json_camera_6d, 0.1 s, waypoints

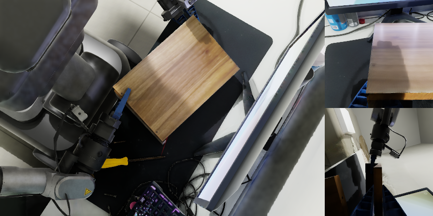R -96 -41 1124, 48 -87 9, 17 -1 -99, 11. L 101 -234 1200, 61 72 32, -73 67 -13, 13. Camera 1209, 0 -19 -98
{"right": {"position": [-0.096, -0.041, 1.124], "rotation": [-0.860, -0.490, -0.144, 0.169, -0.008, -0.986], "gripper": 0.011}, "left": {"position": [0.101, -0.234, 1.200], "rotation": [0.312, 0.150, -0.938, -0.726, 0.675, -0.133], "gripper": 0.013}}

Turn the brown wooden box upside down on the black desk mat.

{"right": {"position": [-0.096, -0.043, 1.115], "rotation": [-0.860, -0.488, -0.148, 0.174, -0.009, -0.985], "gripper": 0.000}, "left": {"position": [0.101, -0.237, 1.194], "rotation": [0.333, 0.132, -0.934, -0.723, 0.671, -0.163], "gripper": 0.008}}
